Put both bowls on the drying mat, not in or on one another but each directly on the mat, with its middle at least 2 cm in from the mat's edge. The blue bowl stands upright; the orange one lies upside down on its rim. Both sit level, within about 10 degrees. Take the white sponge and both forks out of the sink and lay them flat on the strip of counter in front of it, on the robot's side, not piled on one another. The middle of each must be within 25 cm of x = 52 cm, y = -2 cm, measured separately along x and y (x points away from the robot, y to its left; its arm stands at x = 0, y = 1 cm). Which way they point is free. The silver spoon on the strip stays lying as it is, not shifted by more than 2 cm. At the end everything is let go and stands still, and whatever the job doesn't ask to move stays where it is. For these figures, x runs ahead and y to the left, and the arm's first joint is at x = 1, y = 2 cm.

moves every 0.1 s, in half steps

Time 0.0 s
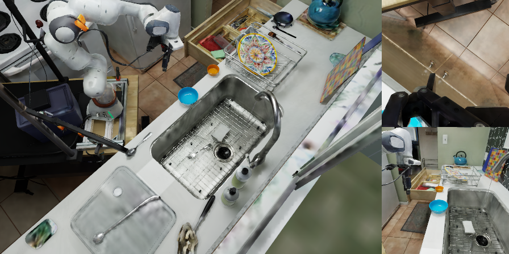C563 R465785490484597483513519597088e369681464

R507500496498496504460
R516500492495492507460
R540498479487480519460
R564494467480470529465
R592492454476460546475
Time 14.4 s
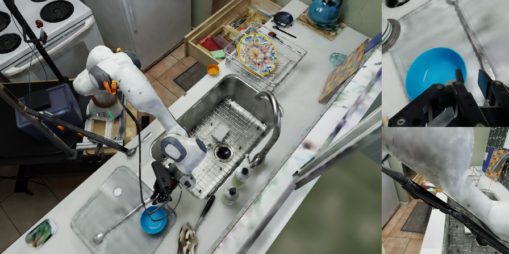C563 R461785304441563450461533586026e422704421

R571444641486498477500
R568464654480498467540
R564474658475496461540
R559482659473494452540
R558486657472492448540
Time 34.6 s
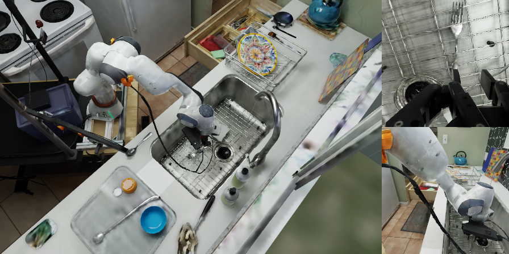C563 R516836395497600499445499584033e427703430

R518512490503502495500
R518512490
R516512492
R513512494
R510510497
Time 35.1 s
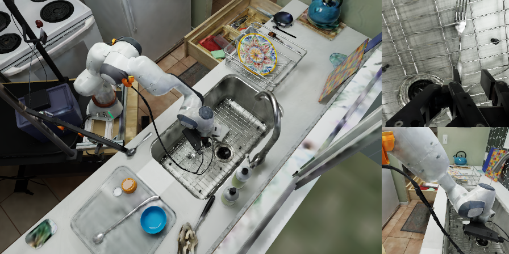C563 R518837394500600500446500584033e428703430

R507506499
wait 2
R497496500
R496496501
R496498501
R496498501
R496498501
R496498501
R496498501
R496498501
R496506501
R494516499
R494542499
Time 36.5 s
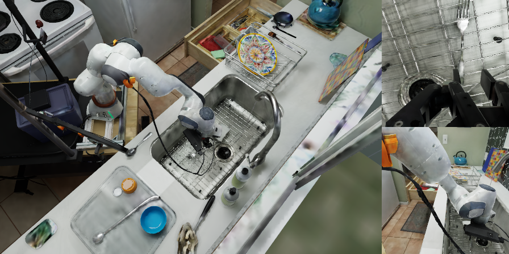C563 R519838393500600500446499584033e429705430

R494568499
R496594498
R497608497
R500600497
R505586496
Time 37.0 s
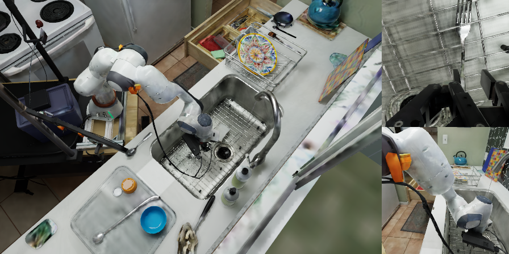C563 R517853394499600502447498585033e433711427

R509560495
R515540493
R515526493
R514518491
R512514493
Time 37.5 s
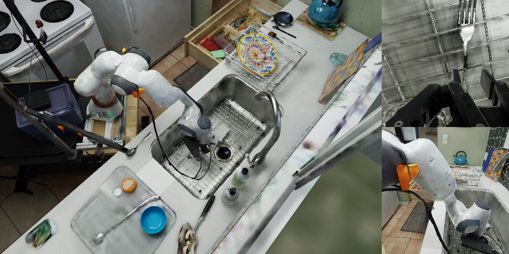C563 R517859394500600502447498585033e436715425

R509512492
R509510492
R509510492
R509510492
R508510494
R508510494
R505508496
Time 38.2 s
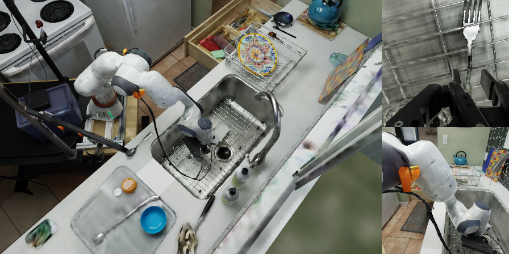C563 R518860393500600501445499584033e437716425

R503504497
hold
hold
hold
hold
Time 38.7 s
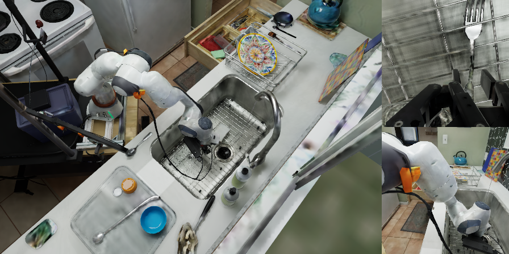C563 R518860393500600500446500584033e437717425

R498502501500500500467
R498502501500500500467
R498502501500500500470
R497504505501500502480
R497504505501500502488
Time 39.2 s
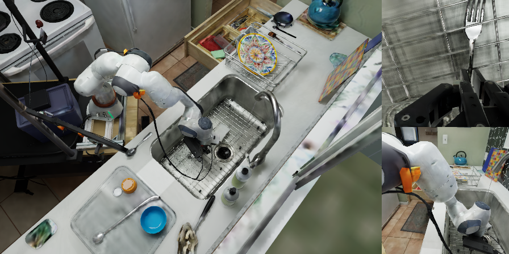C563 R519860392500600500446500584012e437716425

R497504505501500502488
R497504505501500502488
R497504505
R497504505
R497504505
R497504505
R497504505
R497504505
R497504505
R497504505
R497504505
R497504505
R497504505
R497504505
R497504505
R497504505
R497504505
R497504505
R497504505
R495490507
R495478507
R493442511
R494404515
R496356524501498502490
R494314531
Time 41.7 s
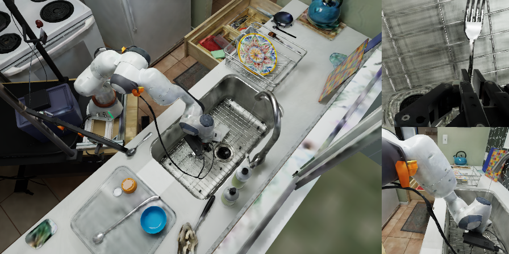C563 R520852394500600500445500584012e435713427

R492294543500494500490
R486290556500492500490
R482298569503490500490
R480308579503488500490
R479324593504486499490
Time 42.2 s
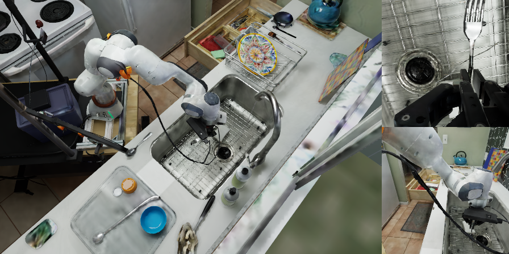C563 R523819404499600499440501580012e423698437

R476336603504484499490
R468356621504482499490
R462372633504482499490
R453396646503482500490
R446416654503484500490
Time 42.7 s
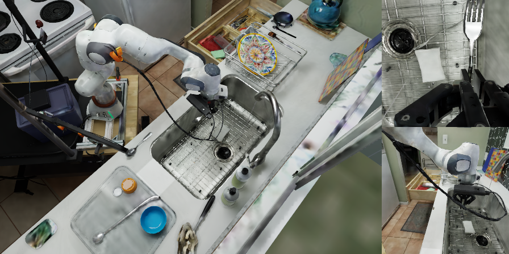C563 R523798427499600499432500573012e413689447

R441448654503486500490
R435472650502488499490
R436506623502492499490
R440530597
R456542557
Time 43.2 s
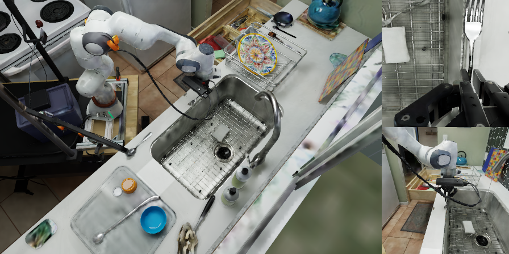C563 R515799453497600499427498568012e406685455

R469546528503502495490
R481530508502502493490
R490518501502502493490
R497504500502502493490
R499498498
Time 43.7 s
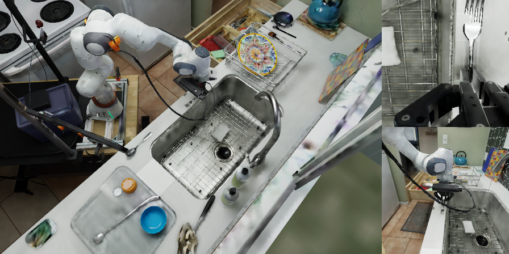C563 R512806456497600499427498568012e406685455

hold
hold
hold
hold
R496498498
R496498498
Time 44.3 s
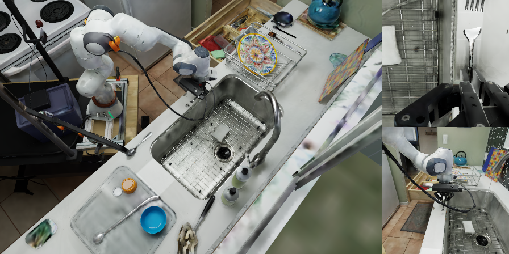C563 R512806456498600499427499568012e406685455

R496498498502500496520
R494498499502500499520
R493498498502500499519
R500500500500500500510
R500500500
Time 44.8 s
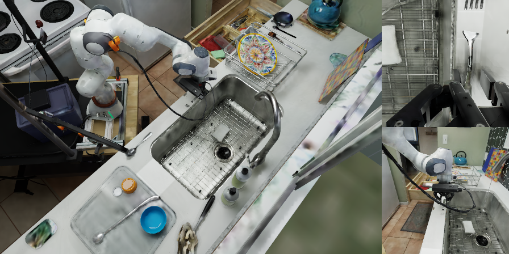C563 R512806456499600500427500568032e406685455

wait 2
R500492500
R500484500
R505458496
R509432492
R529404473
R545386457501498502500
R573398429501494502540
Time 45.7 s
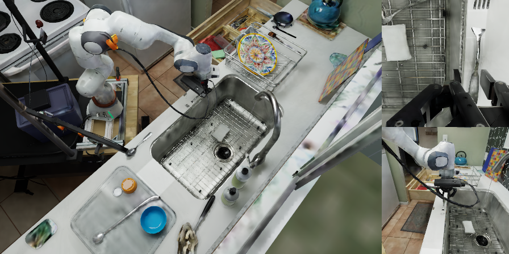C563 R516797452501600499428502569033e406685455

R595422411503492503540
R611468399504490505540
R622508393502490506540
R617558403501488507535
R607590413502488509525
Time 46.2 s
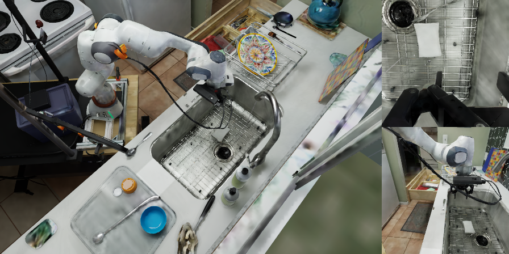C563 R533795435502600500426502567076e417692448

R588620434501488507516
R576636444499488506507
R568644454498490501500
R562646456498490501500
R556632458497492500500
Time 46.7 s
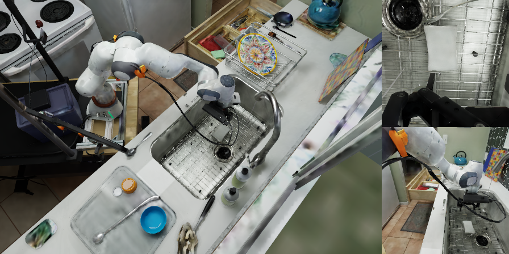C563 R543823427499600502424498565087e434707439

R555618460497492500500
R548584467496492498500
R542554473494494499500
R533520480494494499500
R528498484494494499500
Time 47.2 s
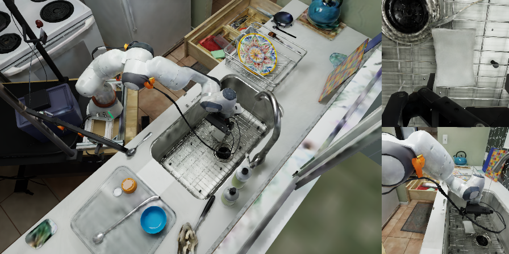C563 R547839424499600503424498564087e442718435

R523488486494494499500
R517486486494494499500
R514488486496494501500
R511490485496494501500
R508492488496494501500
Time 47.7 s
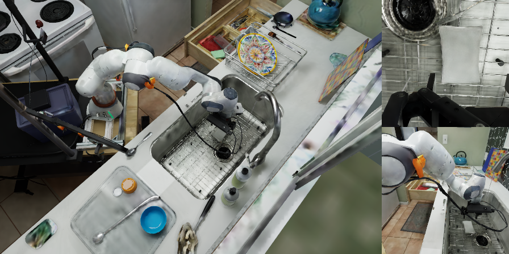C563 R549838423501600501423500563087e443718436

R502496493
hold
hold
hold
hold
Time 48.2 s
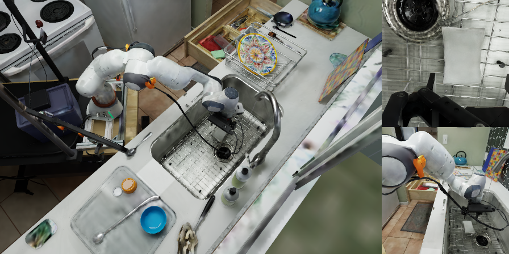C563 R550838422500600500421500562087e443719436

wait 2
R500508500
R501518502
R501544502
R504566502500498500500
R507588502
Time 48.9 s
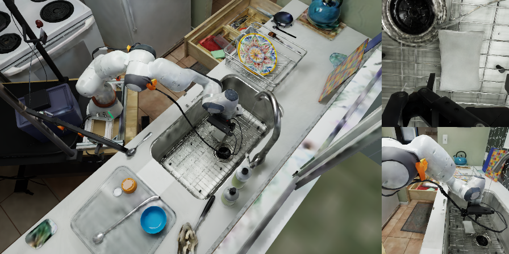C563 R548843422497600500421498562087e445722436

R513602503499496496500
R517594502501498494500
R517582502501498494500
R517556499501500494500
R519536497499500493500
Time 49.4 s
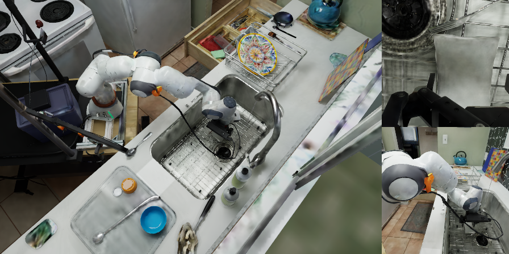C563 R548859423496600501420497560087e449730435

R519518497499500493500
R517508499499500493500
R516502500499500493500
R513502500499500493500
R511502501
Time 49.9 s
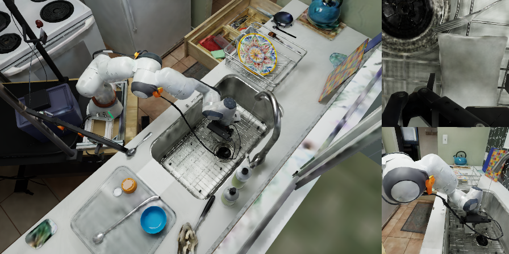C563 R549861422497600500420498560087e450732435

R510502499
R506502501
hold
hold
R496500501
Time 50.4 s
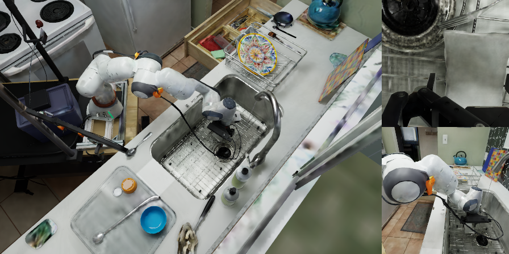C563 R551861422500600500420500560087e450733434

R494500502
R494500502
R496498501
R496498501
R497496500
R497496500
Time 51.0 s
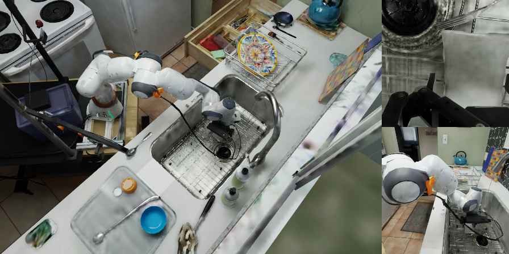C563 R550862422500600500420500560087e450733434

R497496500500500500460
R497496500500500500460
R497496500500500500460
R497496500498500501460
R497498500500500503460
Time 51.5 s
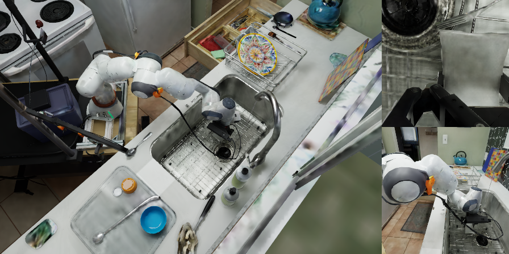C563 R550861422500600500420500560068e450732435

R497498500501500502460
R497498500501502502460
hold
hold
hold
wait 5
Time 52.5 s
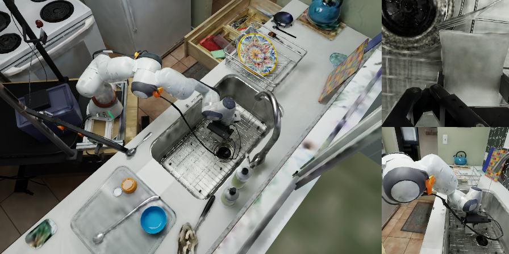C563 R550861422500600500420500560068e450732435

R500486503
R498474504
R498438510
R496406517
R494368531
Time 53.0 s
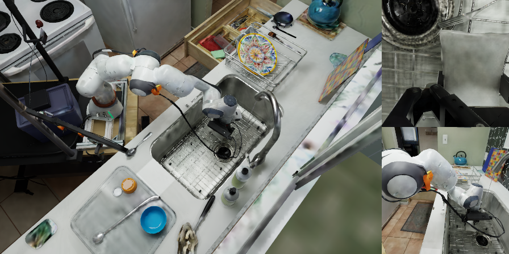C563 R550853422499600499420500561068e448727436

R491342542
R491330555503502500490
R490330563503504500490
R491338573502506499490
R493346579
